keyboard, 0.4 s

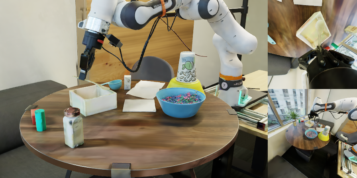R -192 311 1055, -29 93 -24, -6 -27 -96, 9. Camera 431, 0 32 95, 100 0 0

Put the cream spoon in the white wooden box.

> d1 f33 w2 i1 l1 x9
